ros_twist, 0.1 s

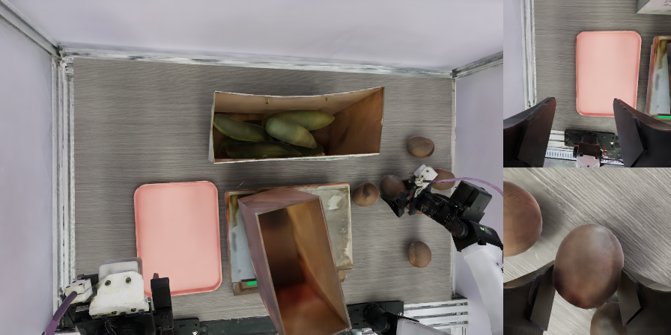R 378 -352 36, 47 43 -77, 63 -77 -5, 60. L 278 306 370, 61 8 -79, 5 -100 -7, 65. Camera 455 204 852, -1 -17 -99, 0 -99 17

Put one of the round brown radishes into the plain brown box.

right_twist: {linear: {x: 0.000, y: -0.005, z: 0.084}, angular: {x: -0.02, y: 0.00, z: -0.04}}
right_gripper: {position: 0.020}
left_twist: {linear: {x: 0.000, y: 0.000, z: 0.000}, angular: {x: -0.02, y: 0.01, z: 0.03}}
left_gripper: {position: 0.065}
